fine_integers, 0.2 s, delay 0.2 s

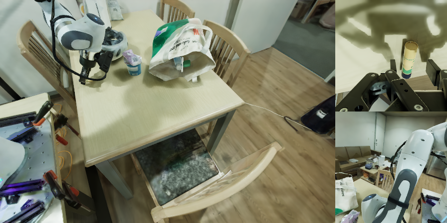R 307 389 18, -42 21 -88, -45 -89 0, 48. Camera 361 -421 590, 31 55 -78, 87 -49 0
30680,38863,1793,-28646,6875,7121,4812

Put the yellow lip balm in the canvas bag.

30612,39183,1542,-28670,6796,7131,826
